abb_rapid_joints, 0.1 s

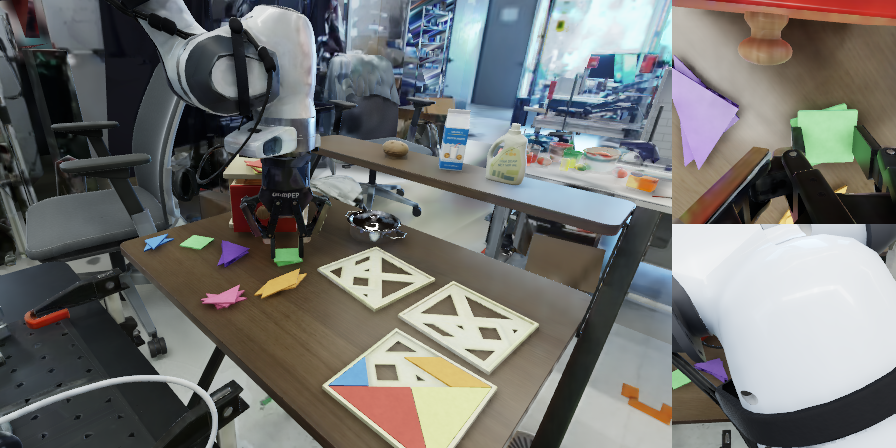R joints 39 46 -28 -111 37 148 112, 592 100 16, 0 0 -100, 81 -58 0, 41. Camera 249 -348 318, 65 64 -41, 71 -70 4
MoveAbsJ [38.7,45.8,-28.2,-110.9,36.5,147.5,111.7], vmax, fine, tool0;
g_MoveTo 41.1;

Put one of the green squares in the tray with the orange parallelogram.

MoveAbsJ [37.9,41.1,-29.4,-114.7,33.9,147.4,104.1], vmax, fine, tool0;
g_MoveTo 1.2;
